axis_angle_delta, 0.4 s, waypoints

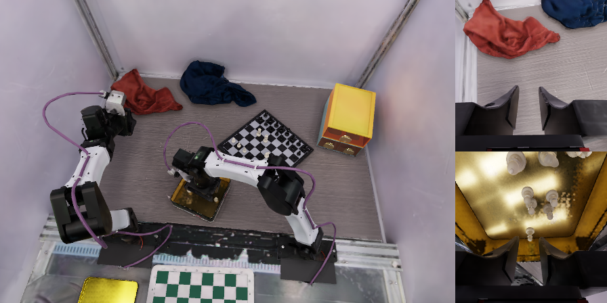R 154 40 47, 3 5 -100, 92 -38 1, 34. L 372 362 165, 90 -13 -41, -15 -99 0, 32. Camera -195 -34 991, 49 3 -87, 8 -100 1

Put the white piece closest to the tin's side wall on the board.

right position: -0.2 -0.6 -1.4; rotation: -0.43 0.40 -0.81 2.1; gripper: 3.4
left rotation: 0.35 -0.90 -0.24 0.1; gripper: 3.2
